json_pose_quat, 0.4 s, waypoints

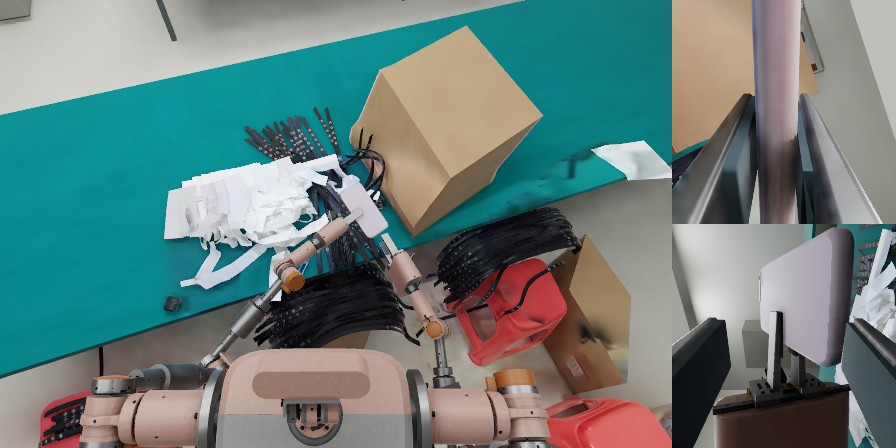R 488 -191 317, 91 41 -1, -1 -1 -100, 46. L 586 -112 315, 63 -78 1, -26 -20 94, 12. Camera -37 -23 1419, 47 -2 -88, -1 -100 2
{"right": {"position": [0.488, -0.191, 0.317], "rotation": [0.590, -0.596, 0.386, -0.383], "gripper": 0.046}, "left": {"position": [0.586, -0.112, 0.315], "rotation": [0.620, 0.693, 0.121, 0.348], "gripper": 0.012}}

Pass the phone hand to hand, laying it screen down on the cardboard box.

{"right": {"position": [0.488, -0.192, 0.317], "rotation": [0.589, -0.597, 0.385, -0.384]}, "left": {"position": [0.587, -0.107, 0.317], "rotation": [0.666, 0.661, 0.248, 0.240], "gripper": 0.000}}
